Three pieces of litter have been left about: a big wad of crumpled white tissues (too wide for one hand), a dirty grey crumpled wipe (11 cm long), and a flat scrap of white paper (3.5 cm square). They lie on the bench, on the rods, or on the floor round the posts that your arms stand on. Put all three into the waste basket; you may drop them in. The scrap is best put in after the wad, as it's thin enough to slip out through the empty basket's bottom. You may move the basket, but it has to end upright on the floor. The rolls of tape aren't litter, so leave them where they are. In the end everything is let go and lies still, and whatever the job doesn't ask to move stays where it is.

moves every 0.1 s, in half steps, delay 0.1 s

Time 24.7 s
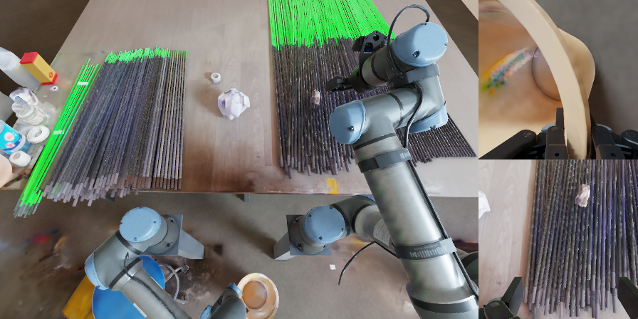C562 R581637384498587549600502501088 L499880209526593527434537435019

L502380496498496498490
L498372498498492498490
L496366500498488498490
L496364500500490500490
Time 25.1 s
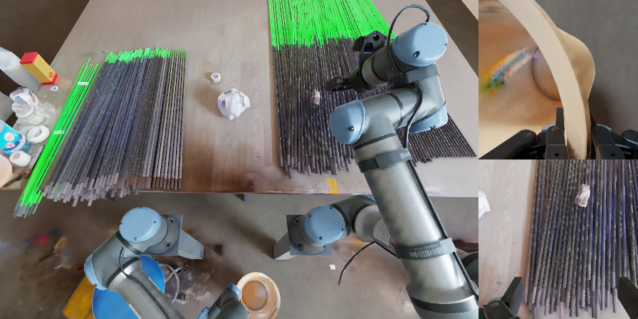C562 R581637384498587549600502501088 L498861209526593527436537433019

L496366502500490500490
L496364500500490500490
L494366500498488498490
L494364500498488498490
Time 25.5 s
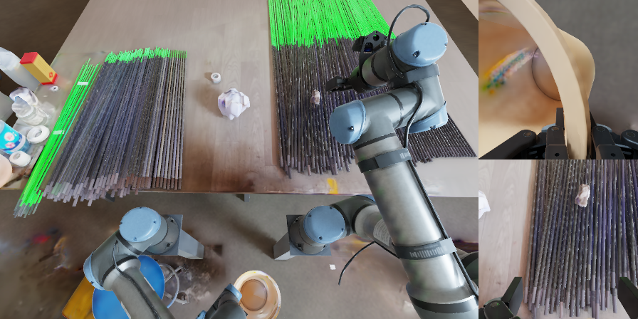C562 R581637384498587549600502501088 L497837210523593529441537428019

L494366502500490498490
L496366502500490500490
L496366506500490500490
L495366510498488500490
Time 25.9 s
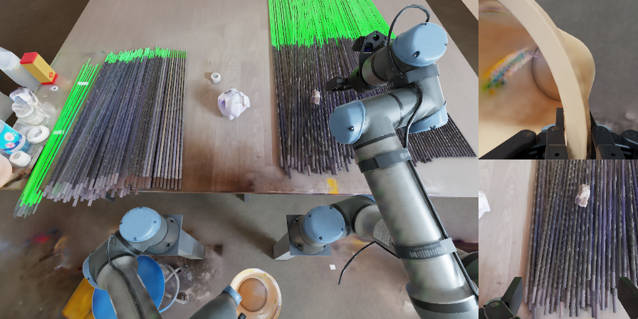C562 R581637384498587549600502501088 L496813211522593531446538425019

L495366514500488498490
L497366516500488498490
L497368522500488498490
L499368526498488500490
